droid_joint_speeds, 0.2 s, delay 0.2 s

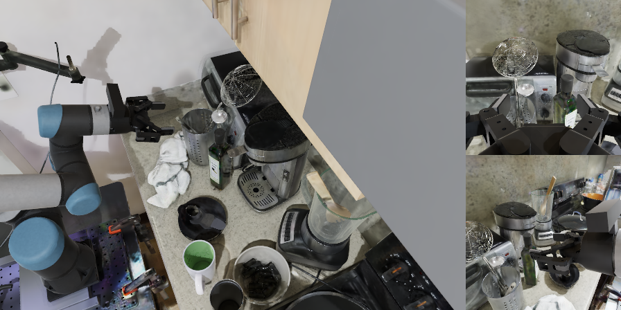R joints -173 -113 148 -194 -97 6, 405 154 331, 93 -1 -37, -3 -100 -5, 85. Camera 325 -474 997, 24 54 -81, 92 -40 0

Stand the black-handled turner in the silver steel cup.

[0.39, 0.67, 0.02, -0.59, -0.18, 0.20, 0.00]
